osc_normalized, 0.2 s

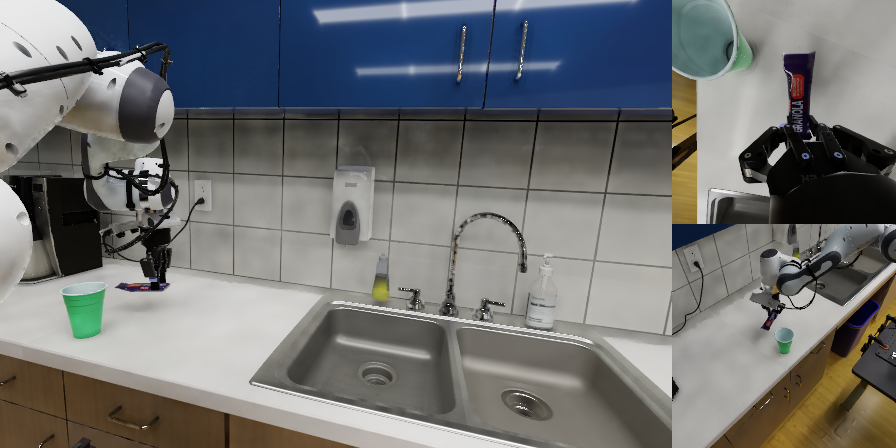R 649 351 91, 1 -1 -100, 95 32 1, 34. Camera -87 -348 421, 96 25 -15, 26 -97 5

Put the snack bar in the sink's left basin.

[-0.001, 0.001, 0.005, 0.006, 0.008, 0.003, 1.00]
